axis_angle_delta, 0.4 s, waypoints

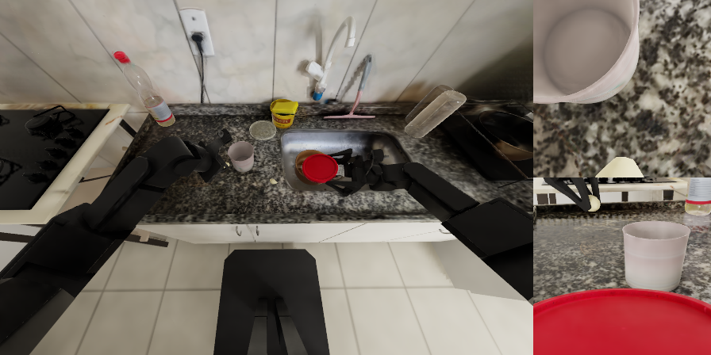R 478 -179 121, 19 98 0, 98 -19 0, 98. L 495 160 121, 42 -34 -84, -77 -63 -13, 17. Base. Camera 219 24 520, 50 0 -87, -1 -100 0

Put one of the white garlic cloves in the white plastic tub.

right position: 0.0 0.0 0.0; rotation: 0.35 0.51 -0.78 0.1; gripper: 9.4
left position: 3.7 -2.0 4.0; rotation: 0.44 -0.03 -0.90 31.1; gripper: 1.2
